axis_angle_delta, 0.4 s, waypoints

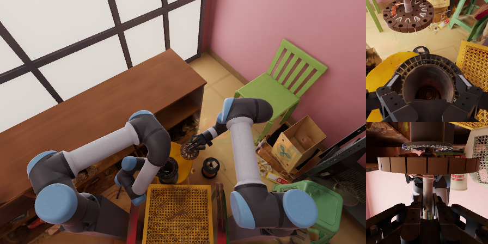R 445 -60 326, -57 82 0, -82 -57 1, 15. L 335 99 276, 23 -64 -73, -94 -34 0, 85. Camera -123 -17 1588, 51 1 -86, 2 -100 0

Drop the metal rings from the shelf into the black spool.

right position: 0.0 0.0 0.0; gripper: 0.0
left position: 0.7 1.4 -0.4; rotation: -0.24 0.44 0.86 2.3; gripper: 8.5
